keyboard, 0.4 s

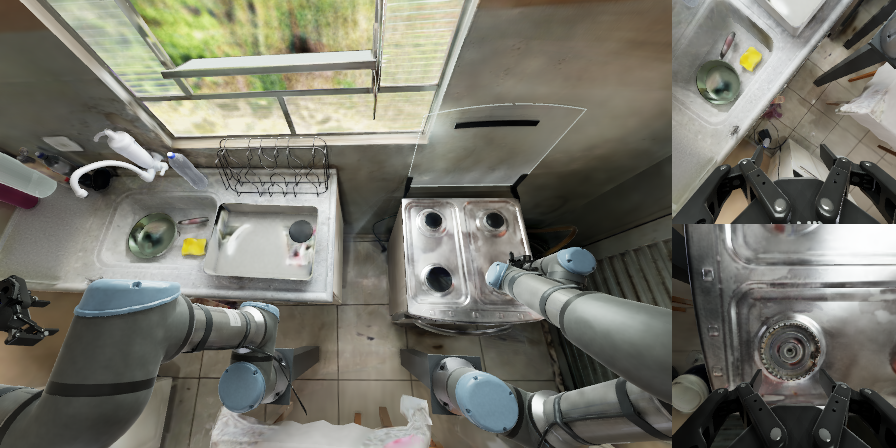R 578 1045 171, 0 100 0, 4 0 100, 87. L -829 700 31, 0 100 -1, 62 0 -79, 88. Camera 1083, -8 93 37, 100 8 0

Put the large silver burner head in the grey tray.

R> a9 f1
